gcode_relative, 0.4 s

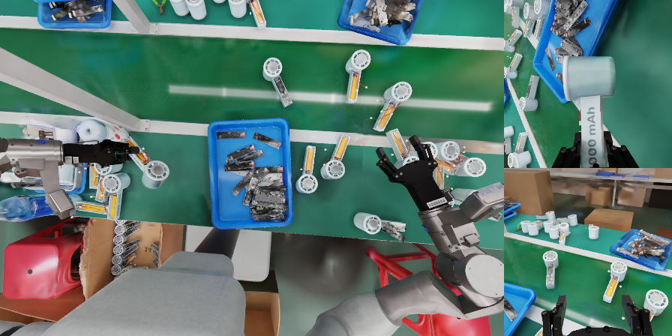R 369 -438 244, 88 38 -28, 39 -92 0, 70. L 321 194 160, 11 -74 -67, -51 54 -68, 27. Camera 287 -134 726, 3 2 -100, 7 -100 -2

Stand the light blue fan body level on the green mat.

T2 G91 G1 X-3.9 Y-26.6 Z-23.6 A-3.7 B-2.0 C2.8 S0.0
